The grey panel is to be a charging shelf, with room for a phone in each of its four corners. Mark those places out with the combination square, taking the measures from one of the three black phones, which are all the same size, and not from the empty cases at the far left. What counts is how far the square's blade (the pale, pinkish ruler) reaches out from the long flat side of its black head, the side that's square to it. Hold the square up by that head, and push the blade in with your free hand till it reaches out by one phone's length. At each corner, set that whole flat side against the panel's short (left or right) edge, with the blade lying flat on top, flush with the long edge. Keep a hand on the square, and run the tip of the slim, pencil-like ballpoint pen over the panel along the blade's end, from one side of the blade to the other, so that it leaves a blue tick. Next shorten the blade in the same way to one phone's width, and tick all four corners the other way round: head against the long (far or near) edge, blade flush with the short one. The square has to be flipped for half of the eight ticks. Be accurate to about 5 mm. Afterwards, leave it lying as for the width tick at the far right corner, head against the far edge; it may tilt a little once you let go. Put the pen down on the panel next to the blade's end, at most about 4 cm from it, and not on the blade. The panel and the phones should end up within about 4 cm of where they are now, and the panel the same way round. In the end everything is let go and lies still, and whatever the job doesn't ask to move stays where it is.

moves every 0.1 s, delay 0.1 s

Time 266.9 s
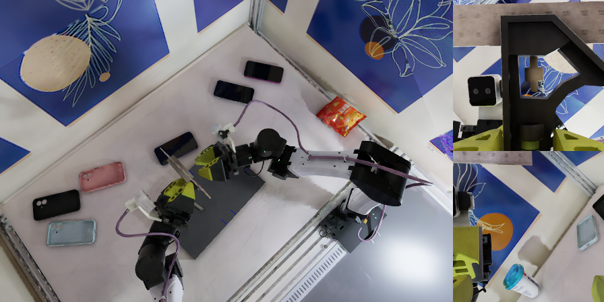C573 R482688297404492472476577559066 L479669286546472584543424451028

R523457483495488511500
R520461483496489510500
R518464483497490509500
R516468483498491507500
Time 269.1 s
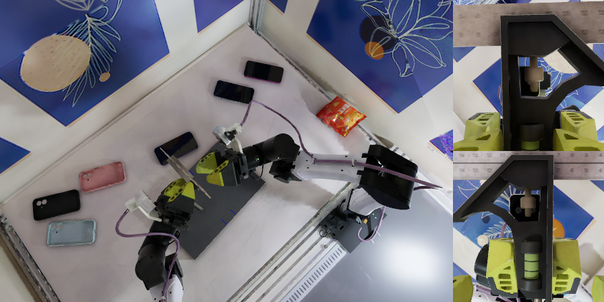C573 R486672289411475462458577548066 L479669286546472584543424452028

R500502499
hold
hold
hold
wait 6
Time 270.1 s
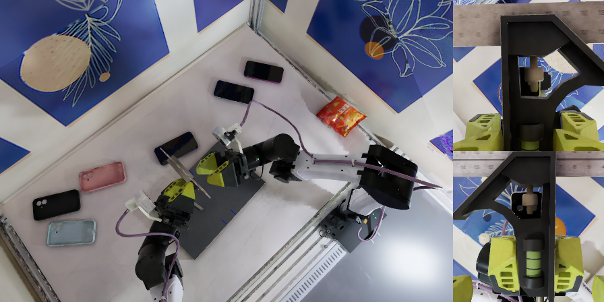C573 R486672288411475461457577548066 L479669286546472584543424452028

R499502500
R499502501
R499503501
R498503500
R497503499
R494503496
R492503494
R492503497
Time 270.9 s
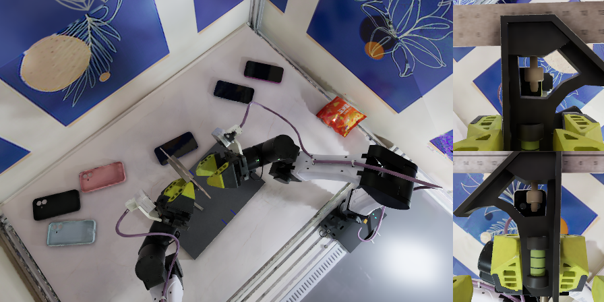C573 R486672287412475459456577547066 L479669286546472584543424452028

R490502499
R489502501500503499500
R489502501500503498500
R488503502499504498500
